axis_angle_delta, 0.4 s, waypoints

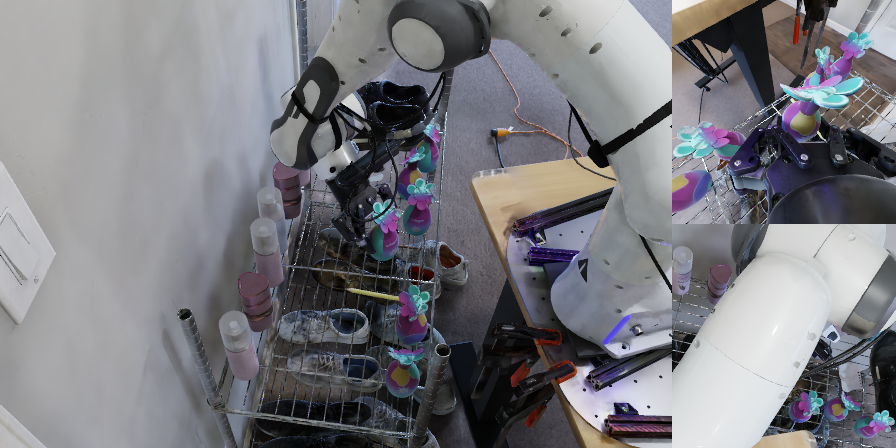R 300 -264 -102, -46 52 -72, 77 64 -2, 62. Camera 448 477 856, -5 -64 -77, -100 8 -1

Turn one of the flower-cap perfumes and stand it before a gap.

position: 4.2 1.7 0.5; rotation: 0.04 -0.02 -1.00 40.3; gripper: 2.2
